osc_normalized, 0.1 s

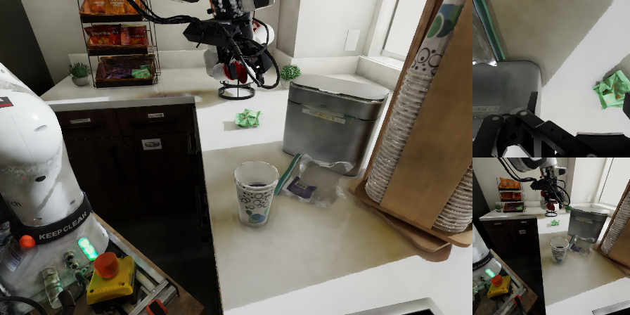R 466 -152 228, 32 -4 -95, 12 99 0, 89. Camera -80 -517 419, 68 49 -55, 59 -81 0

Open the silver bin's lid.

[0.023, -0.085, 0.022, -0.007, -0.058, 0.015, -0.99]
